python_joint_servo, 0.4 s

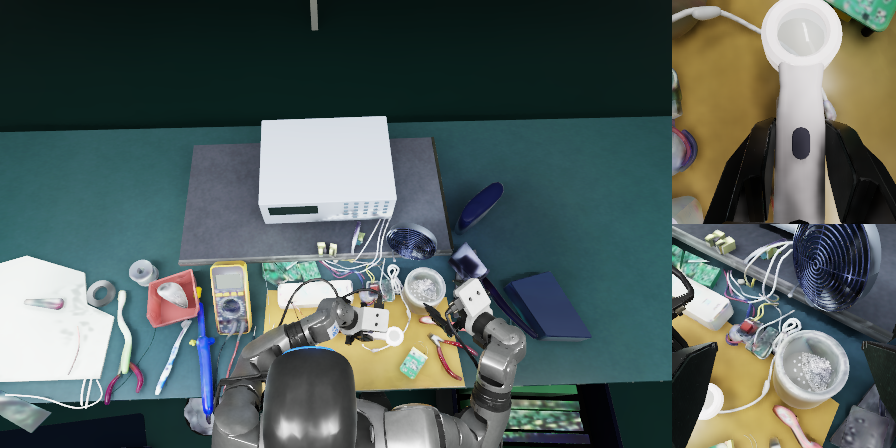R joints -5 -42 -43 -27 14 58 72, 252 -257 220, 70 48 -53, 56 -83 -2, 82. L joints -58 8 -59 9 0 52 -52, 209 -116 64, -14 -55 -82, -98 20 4, 26. Camera 22 -18 1067, 43 -2 -90, -4 -100 0
right.servo_j([-0.084, -0.726, -0.750, -0.472, 0.237, 1.015, 1.258])
right.gripper.move(0.082)
left.servo_j([-1.007, 0.148, -1.022, 0.163, 0.008, 0.909, -0.905])
left.gripper.move(0.026)

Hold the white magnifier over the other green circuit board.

left.servo_j([-0.980, 0.023, -1.087, 0.164, 0.034, 0.965, -0.840])
left.gripper.move(0.000)
